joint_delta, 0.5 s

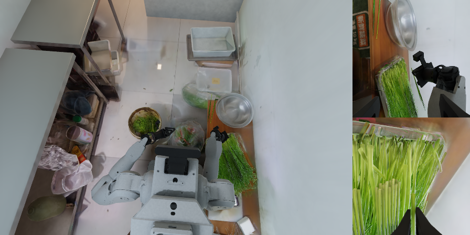R joints 13 -1 -7 116 125 -51 96, 381 -388 144, 7 -56 -83, 46 -72 52, 5. L joints -19 38 -17 -129 106 31 -15, 382 46 289, 47 -84 -28, -6 -34 94, 59. Camera 57 7 1490, 34 1 -94, 8 -100 1

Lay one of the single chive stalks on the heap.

R517599430491518500443497 L500500500500500500500501
